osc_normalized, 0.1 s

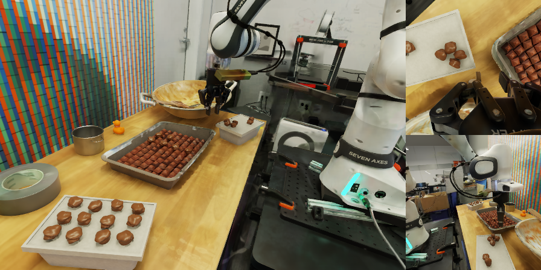R 484 -118 118, -2 0 -100, 52 85 -1, 35. Camera 194 665 417, 34 -83 -44, -90 -42 11

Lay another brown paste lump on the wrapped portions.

[-0.051, -0.070, 0.001, 0.001, 0.001, -0.004, 0.16]
